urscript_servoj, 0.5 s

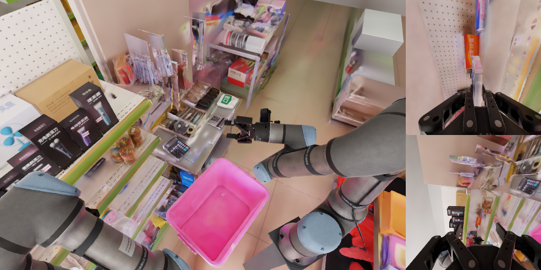R joints -83 -100 -143 50 134 75, 452 -194 547, 61 77 -17, -3 -18 -98, 88. L joints -51 -133 -148 85 102 90, 430 552 368, 59 75 -29, -24 -18 -95, 23. Camera 16 107 1186, 56 -26 -79, -42 -91 0
servoj([-1.4536, -1.7435, -2.5000, 0.8670, 2.3413, 1.3135]) # right
rq_move(0) # right
servoj([-0.8846, -2.3253, -2.5910, 1.4773, 1.7769, 1.5781]) # left
rq_move(187) # left

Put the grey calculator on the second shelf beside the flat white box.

servoj([-0.8763, -2.3816, -2.5676, 1.4923, 1.7667, 1.5751]) # left
rq_move(148) # left
